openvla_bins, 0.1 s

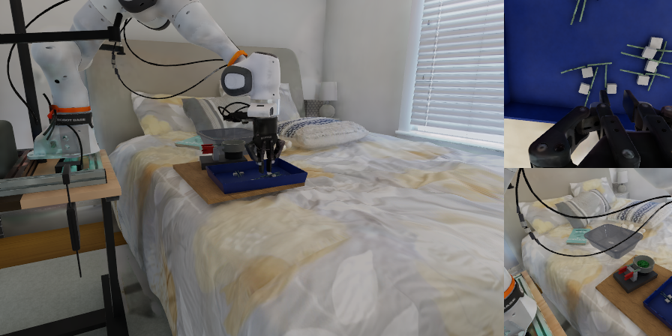R 42 3 1042, 1 96 28, 88 -14 45, 25. Camera 344, 0 -97 -25

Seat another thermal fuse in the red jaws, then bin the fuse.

128 129 128 127 128 128 91
